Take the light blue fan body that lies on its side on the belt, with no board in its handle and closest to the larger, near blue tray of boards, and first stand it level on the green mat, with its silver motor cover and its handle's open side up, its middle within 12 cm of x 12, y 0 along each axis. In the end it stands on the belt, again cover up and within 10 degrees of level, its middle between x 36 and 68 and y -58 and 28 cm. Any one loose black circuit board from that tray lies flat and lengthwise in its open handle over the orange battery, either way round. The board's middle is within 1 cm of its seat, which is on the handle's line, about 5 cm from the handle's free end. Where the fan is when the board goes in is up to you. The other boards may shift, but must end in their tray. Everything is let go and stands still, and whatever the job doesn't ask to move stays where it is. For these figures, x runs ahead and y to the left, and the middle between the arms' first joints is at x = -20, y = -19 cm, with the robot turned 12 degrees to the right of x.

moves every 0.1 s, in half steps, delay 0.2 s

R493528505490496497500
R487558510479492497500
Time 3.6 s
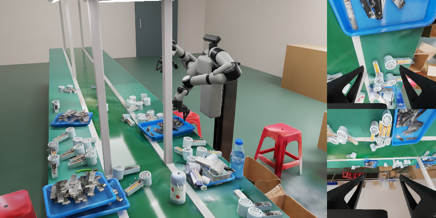C520 R491619762447581475536496407089e555619832 L522676661498600499594503535089e592589629

R488566514477494495500
R490562512477494495500
R488562512475492497500e523578475
R490558512477492497500e516580469
R485550508476494499500
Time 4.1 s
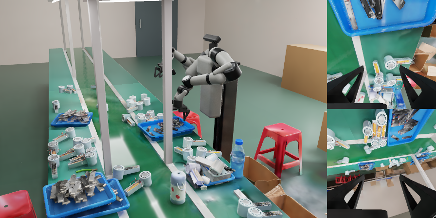C520 R487633764451577459540478411089e562630830 L522676661498600499594503535089e592589629

R481556509475496497500
R485562508475496495500
R476558503481504493500
R465554497486514488500e504522483
R465554495490516485500e508502503
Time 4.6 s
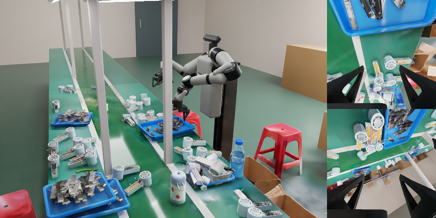C520 R483649766456569442542459419089e564648821 L522676661498600499594503535089e592589629

R464556491495522482495
R464560487501528478495
R462552487507530477494
R465544483509528479500
R465538483511530478500
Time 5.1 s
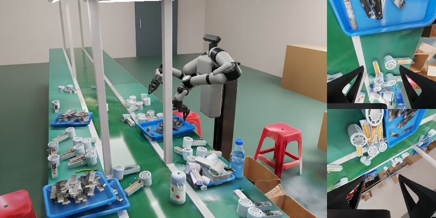C520 R473661764455571446520449416084e563650820 L522676661498600499594503535089e592589629

R467534480511530478500
R466524477512528482495
R467522478514528482495
R467518478516528482494
R465516479516528482500
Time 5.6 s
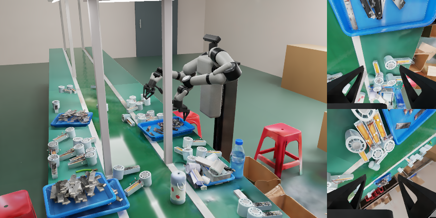C520 R465670760457582462489453412080e557646823 L522676661498600499594503535089e592589629

R463512481516528484500
R461512483516528484500
R460510486516530484495
R458510488516530484495
R455506484514530486495e430472465
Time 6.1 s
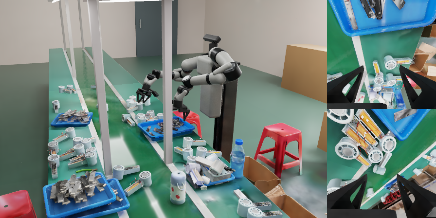C520 R457677752468593483456470415074e539639822 L522676661498600499594503535089e592589629

R457506480512530484500e431474457
R455504484514530484500
R455504480512532484500
R462510471510530482494e442490434
R465514471510530482494e440472436
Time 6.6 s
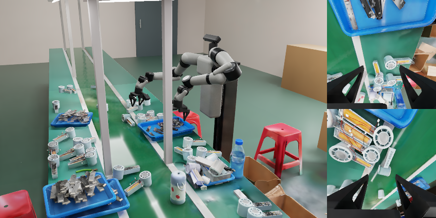C520 R449681749481598501434488426069e525634813 L522676661498600499594503535089e592589629

R458510478512530484494
R458510478512530484500
R475506481507518491500e459454451
R486510488503508495500
R488516498
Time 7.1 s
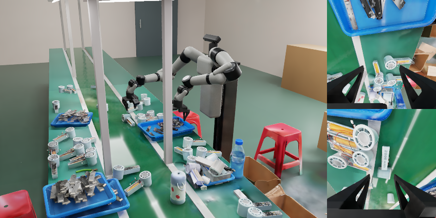C520 R440687743501599515415508448061e511629795 L522676661498600499594503535089e592589629

R491528505502504498500
R494526501e490480485
R496524499502502498500e486472486
R494510501
R486502504500504502500
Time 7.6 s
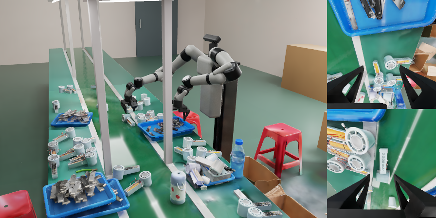C520 R439692742505599516414512450061e507625790 L522676661498600499594503535089e592589629

R492510501
R494514501500504500500e490478487
R494512501e488470486
R494500501
R494496499
